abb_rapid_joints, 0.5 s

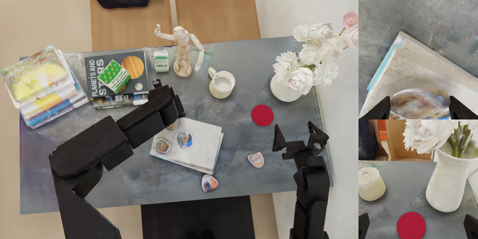R joints 9 13 -11 -125 -16 1 49, 385 -285 215, 93 0 -36, 0 -100 0, 99. L joints 71 -18 -92 76 111 68 -64, 464 90 114, -21 -7 -98, 23 -97 3, 60. Camera 315 70 1002, 16 -2 -99, -10 -100 0
T_ROB_R: MoveAbsJ [8.6,12.7,-10.7,-125.2,-16.2,1.2,49.3], vmax, fine, tool0;
T_ROB_R: g_MoveTo 99.1;
T_ROB_L: MoveAbsJ [71.2,-18.2,-91.9,75.6,111.2,68.2,-64.2], vmax, fine, tool0;
T_ROB_L: g_MoveTo 60.3;

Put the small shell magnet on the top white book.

T_ROB_L: MoveAbsJ [69.4,-18.1,-92.9,75.5,110.7,68.1,-63.4], vmax, fine, tool0;
T_ROB_L: g_MoveTo 29.0;
